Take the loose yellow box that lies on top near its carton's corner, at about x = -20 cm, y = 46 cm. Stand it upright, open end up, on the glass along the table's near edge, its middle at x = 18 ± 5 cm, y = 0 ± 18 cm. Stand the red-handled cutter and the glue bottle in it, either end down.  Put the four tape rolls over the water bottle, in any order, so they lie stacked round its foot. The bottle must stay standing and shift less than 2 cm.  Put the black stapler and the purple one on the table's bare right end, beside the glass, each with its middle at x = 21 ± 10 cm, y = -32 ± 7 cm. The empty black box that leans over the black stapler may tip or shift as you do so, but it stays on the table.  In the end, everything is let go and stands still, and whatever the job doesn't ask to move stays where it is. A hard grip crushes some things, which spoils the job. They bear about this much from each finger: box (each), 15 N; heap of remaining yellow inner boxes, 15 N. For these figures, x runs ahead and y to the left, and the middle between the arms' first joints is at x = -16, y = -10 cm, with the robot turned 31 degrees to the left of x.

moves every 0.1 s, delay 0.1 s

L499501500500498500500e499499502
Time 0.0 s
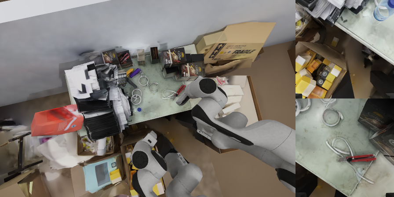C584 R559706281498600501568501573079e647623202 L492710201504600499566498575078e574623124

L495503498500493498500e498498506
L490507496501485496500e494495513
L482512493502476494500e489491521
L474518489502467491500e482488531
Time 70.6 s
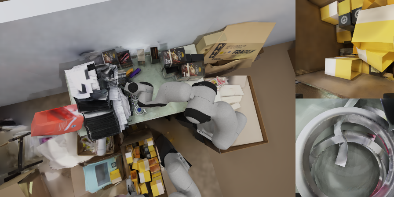C584 R475780295504600508406501534077e563657264 L464790105486582555520557420078e501642113

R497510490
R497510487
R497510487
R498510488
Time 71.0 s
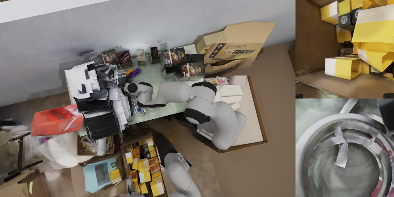C584 R475780294504600508406501534077e563658263 L464790105486582555520557420078e501642113

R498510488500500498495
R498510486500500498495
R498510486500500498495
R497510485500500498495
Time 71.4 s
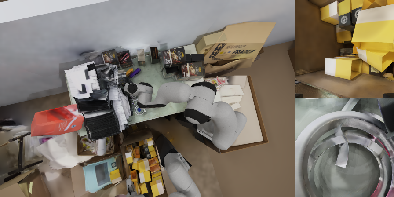C584 R475780294504600508406501533069e563658263 L464790105486582555520557420078e501642113

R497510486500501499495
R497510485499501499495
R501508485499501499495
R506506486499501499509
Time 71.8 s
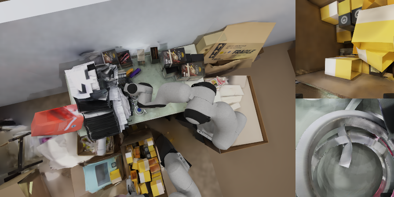C584 R475780294504600508406501533067e563657263 L464790105486582555520557420078e501642113

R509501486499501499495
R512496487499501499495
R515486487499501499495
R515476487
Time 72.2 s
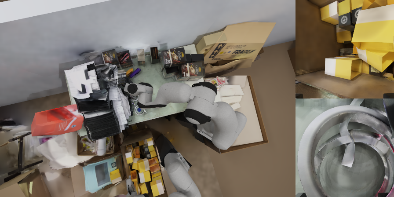C584 R476779294505600508406502533061e563657263 L464790105486582555520557420078e501642113

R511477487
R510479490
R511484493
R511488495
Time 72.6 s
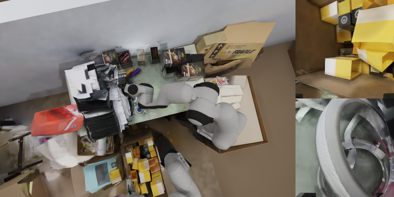C584 R477776292505600508405502532060e565653262 L464790105486582555520557420078e501642113

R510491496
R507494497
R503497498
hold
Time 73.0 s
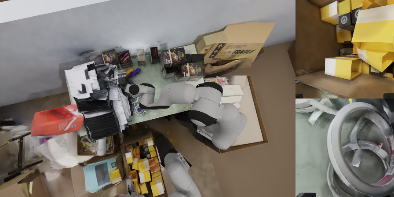C584 R479773291505600508406502533060e567651261 L464790105486582555520557420078e501642113

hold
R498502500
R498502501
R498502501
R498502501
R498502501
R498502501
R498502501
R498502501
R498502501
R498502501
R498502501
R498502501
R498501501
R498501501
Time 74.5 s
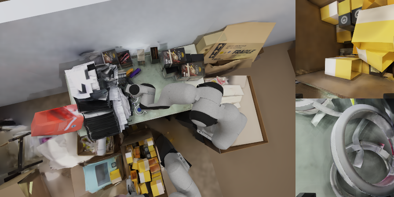C584 R480773290506600507406503534060e567650261 L464790105486582555520557420078e501642113

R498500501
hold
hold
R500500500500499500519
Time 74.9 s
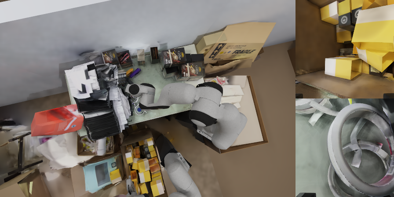C584 R479774291505600507406502534060e567651261 L464790105486582555520557420078e501642113

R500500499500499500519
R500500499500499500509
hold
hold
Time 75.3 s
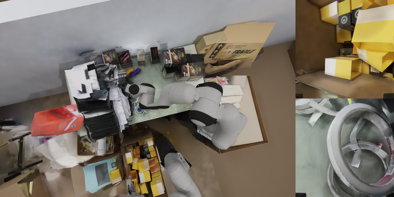C584 R479774291505600507406502534077e567651261 L464790105486582555520557420078e501642113

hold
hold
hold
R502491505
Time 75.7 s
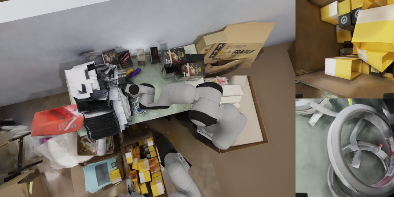C584 R479774291505600507406502533077e567651261 L464790105486582555520557420078e501642113

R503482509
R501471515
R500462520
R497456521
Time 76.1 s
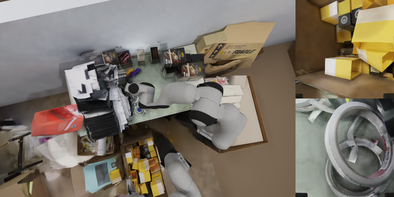C584 R478770294505600508406502533077e568650261 L464790105486582555520557420078e501642113

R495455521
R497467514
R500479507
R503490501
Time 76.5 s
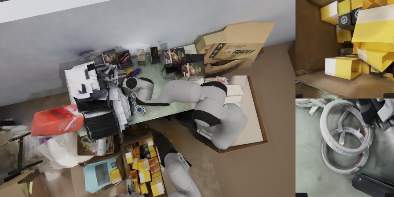C584 R476760299505600508406502533077e570648261 L464790105486582555520557420078e501642113

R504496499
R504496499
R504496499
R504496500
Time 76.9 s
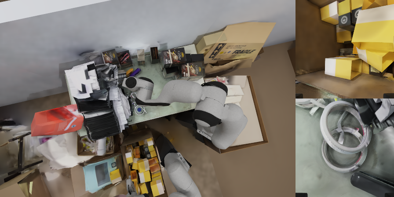C584 R476759299505600508406502533077e570647261 L464790105486582555520557420078e501642113

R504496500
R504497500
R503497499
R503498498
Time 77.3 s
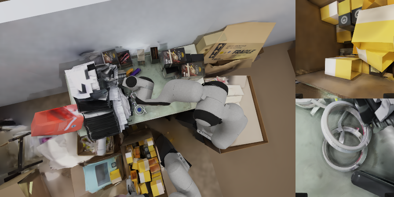C584 R476759300505600507406502533077e570647262 L464790105486582555520557420078e501642113

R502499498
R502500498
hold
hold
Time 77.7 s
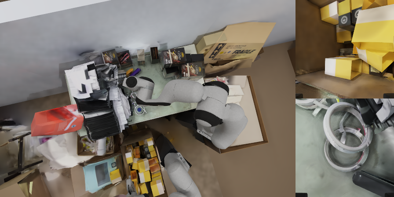C584 R477758299505600507406503533077e571646261 L464790105486582555520557420078e501642113

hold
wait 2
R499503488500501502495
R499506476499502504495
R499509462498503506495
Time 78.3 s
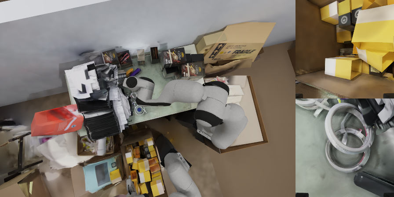C584 R477759298505600507406503533071e571646261 L464790105486582555520557420078e501642113

R499510454498503507495
R500507464499503505495
R501507466499503505495
R500506468499504506495
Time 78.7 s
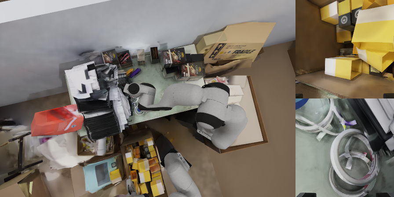C584 R477762286500600504406499534061e571645259 L464790105486582555520557420078e501642113

R500504476500504505495
R500508481500503504495
R499512486500503503495
R498516492500502502495
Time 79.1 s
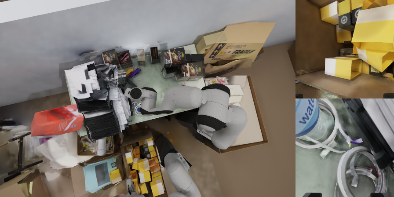C584 R477764279497600503407496536040e571643257 L464790105486582555520557420078e501642113

R497518496501502502495
R495518499501501502495
R494519501
R493520501501501501496
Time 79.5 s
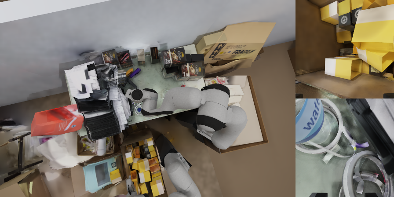C584 R478767277496600502407496536043e571644257 L464790105486582555520557420078e501642113

R493520501501501501495
R492517501
R491516501
R490516502502501502500
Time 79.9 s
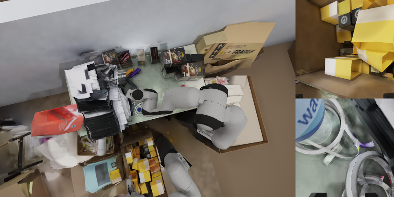C584 R479770277497600501407496537037e570645258 L464790105486582555520557420078e501642113

R490516502502501502500
R490515502502501502500
R490513502
R490511503
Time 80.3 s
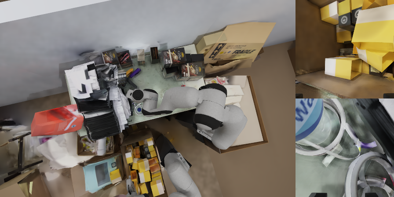C584 R479771277496600501407496537037e569646258 L464790105486582555520557420078e501642113

R490509503
R490509503503500501495
R490508502502500501495
R492507502502500501495
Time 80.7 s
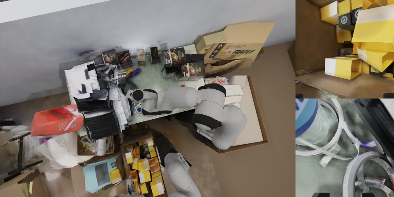C584 R478772277495600502407495537031e568647258 L464790105486582555520557420078e501642113

R495504502501500500495
R498502502501500500495
R499499502500500500495
R500498501500500500495
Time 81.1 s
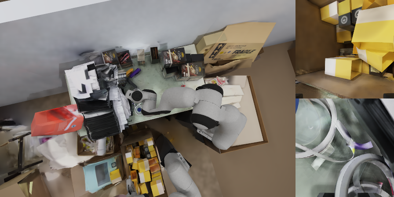C584 R476774278495600503407494537020e567649259 L464790105486582555520557420078e501642113

R500497500500500500495
R501498499500500500495
R502499499500500500495
R502499499500500500495
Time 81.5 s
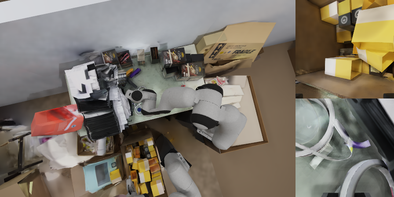C584 R476774278495600504407494537015e567649259 L464790105486582555520557420078e501642113

R502499499500500500508
R502499499
R502499499
R502499499
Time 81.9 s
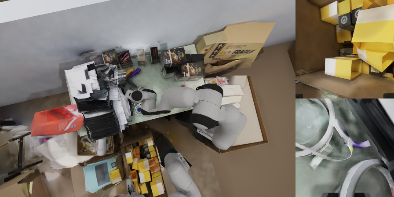C584 R476774278495600503407494537015e567649259 L464790105486582555520557420078e501642113

R502499499
R502499499
R502499499
R502499499
R502499499
R501498499
R501498499
R501498499
R501498499
R501498499
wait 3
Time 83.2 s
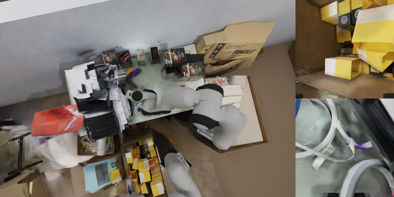C584 R477774278495600504407494537015e567648258 L464790105486582555520557420078e501642113

hold
R504496502
R509493504
R514490505
R518487507
R520487507
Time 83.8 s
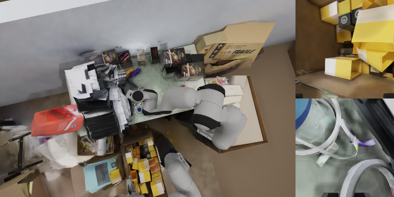C584 R479772278495600504408494538015e569646258 L464790105486582555520557420078e501642113

R521488507498500500500
R523491506496501501500
R523494505494503502500
R529498505490506503500
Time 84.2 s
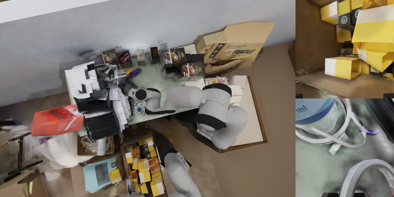C584 R484769280495600503409494540015e573642259 L464790105486582555520557420078e501642113

R534500505487509504500
R540502506484512505500
R542502507484513506500
R533501506487510505500
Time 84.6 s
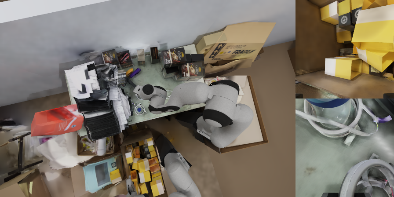C584 R495769282490599491414496551015e580640263 L464790105486582555520557420078e501642113

R529500505489509505500
R523499502490508504500
R520498500491507504500
R517498501492506504500
